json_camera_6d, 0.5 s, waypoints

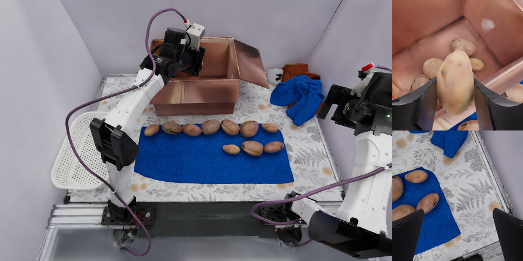R 445 -46 650, 30 -25 92, 92 32 -21, 84. L -3 -254 790, 46 -42 79, 86 45 -26, 42. Camera 852, -2 -51 -86
{"right": {"position": [0.445, -0.046, 0.650], "rotation": [0.246, -0.913, -0.324, 0.923, 0.323, -0.211], "gripper": 0.084}, "left": {"position": [-0.003, -0.254, 0.790], "rotation": [0.244, -0.790, -0.562, 0.855, 0.449, -0.260], "gripper": 0.042}}

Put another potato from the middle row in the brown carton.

{"right": {"position": [0.445, -0.046, 0.650], "rotation": [0.247, -0.913, -0.325, 0.923, 0.324, -0.209], "gripper": 0.084}, "left": {"position": [-0.005, -0.286, 0.809], "rotation": [0.188, -0.773, -0.606, 0.868, 0.419, -0.266], "gripper": 0.000}}
